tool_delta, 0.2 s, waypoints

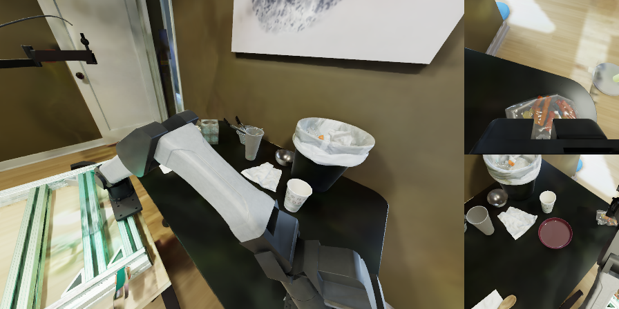R 180 446 64, 54 79 -28, -47 0 -88, 0. Camera 514, 4 56 83, 100 -6 0

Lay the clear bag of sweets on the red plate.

R504507532499500501500
